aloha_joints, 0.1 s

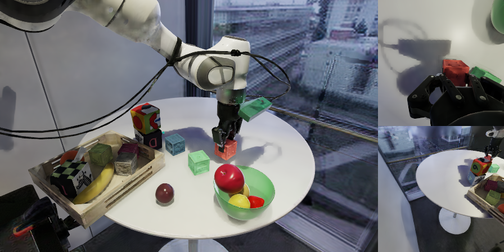R joints 2 46 -15 -83 15 127 -109, 714 -119 60, 0 0 -100, -100 -5 0, 46. Camera 190 -490 483, 60 64 -48, 72 -69 0
[0.036, 0.809, -0.257, -1.445, 0.257, 2.225, -1.896, 0.52]

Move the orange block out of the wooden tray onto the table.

[0.034, 0.825, -0.257, -1.418, 0.254, 2.212, -1.887, 0.06]
